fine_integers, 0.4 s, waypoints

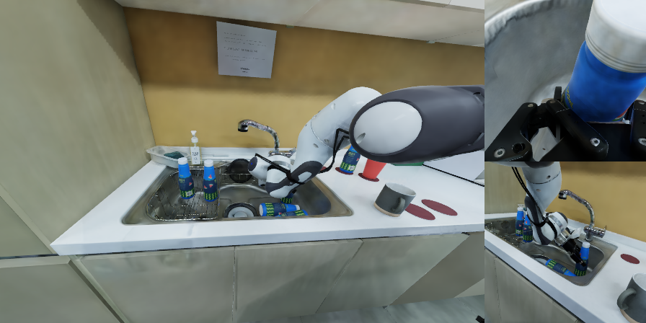R 735 3 -92, 26 -76 -60, -94 -35 3, 67. Camera 122 382 379, 89 -13 -43, -12 -99 5
73505,272,-9211,19883,-13659,9783,6700

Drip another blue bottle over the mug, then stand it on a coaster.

72748,-49,-5608,20122,-14197,9126,2715
